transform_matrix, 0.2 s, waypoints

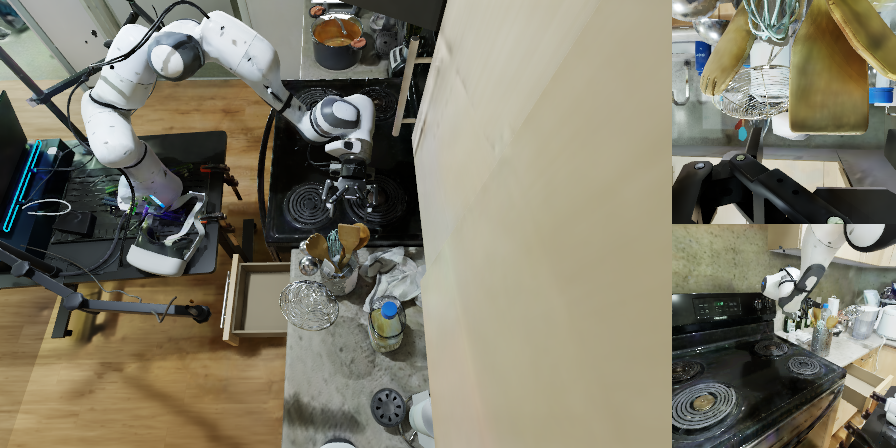R 630 -296 245, -20 -93 -30, 98 -22 1, 87. Camera 572 -733 1117, 3 44 -90, 100 -9 -1
matrix: 0.079 0.976 -0.201 0.630 0.292 -0.215 -0.932 -0.296 -0.953 0.015 -0.302 0.245; gripper: 0.087

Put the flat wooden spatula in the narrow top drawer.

matrix: 0.080 0.982 -0.172 0.629 0.300 -0.188 -0.935 -0.319 -0.950 0.023 -0.310 0.231
